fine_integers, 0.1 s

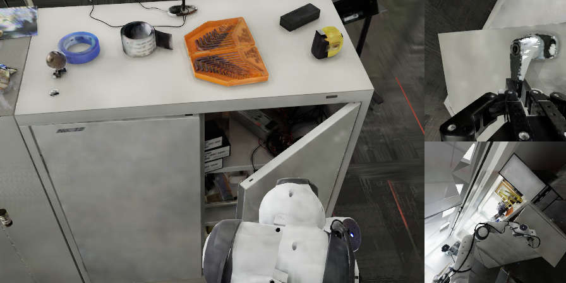R 661 82 -338, 23 51 -83, 43 71 56, 14. Camera -28 6 855, 63 22 -75, 34 -94 0
66140,8205,-33751,7608,28203,8848,1391

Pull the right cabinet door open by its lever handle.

64499,3876,-33621,5784,28658,8308,0
